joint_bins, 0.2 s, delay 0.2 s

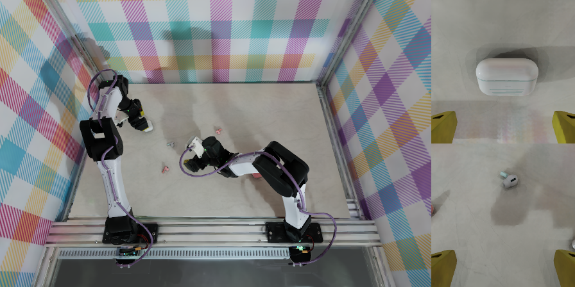R joints 49 113 54 26 -8 -4, 313 86 44, 44 71 -55, 85 -53 0, 75. L joints 7 137 123 -72 17 -106, 485 313 62, 10 -28 -95, 92 38 -2, 75. Camera -150 -24 942, 50 1 -87, 0 -100 -1

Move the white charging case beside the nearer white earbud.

128 128 128 128 128 128 209 128 128 128 128 128 128 208
